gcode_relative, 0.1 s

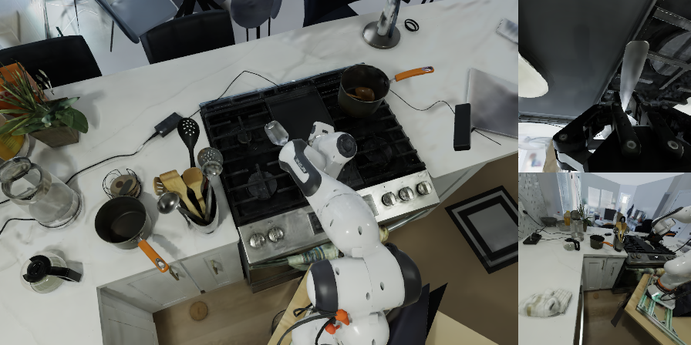R 388 -454 113, 51 -18 -84, 38 92 3, 16. Camera 138 176 1236, 25 -39 -89, -85 -53 0

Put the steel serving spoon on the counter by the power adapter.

G91 G1 X20.4 Y-5.0 Z1.2 A-0.1 B-0.8 C4.0 S0.1
